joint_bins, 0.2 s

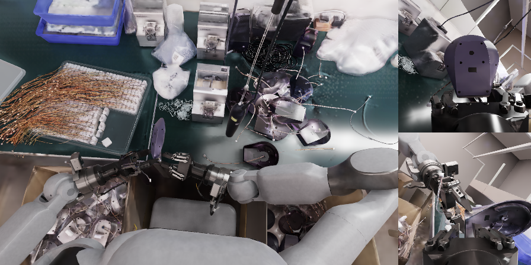R joints -153 -47 73 125 21 17 34, 306 129 130, 24 97 -5, 80 -17 58, 23. L joints 120 -29 -57 -126 -87 15 40, 310 139 136, 48 -87 -10, -58 -40 71, 71. Camera 131 -29 890, 34 3 -94, 10 -99 0

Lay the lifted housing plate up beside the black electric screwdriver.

128 128 128 128 128 128 128 87 128 128 128 128 128 128 128 86
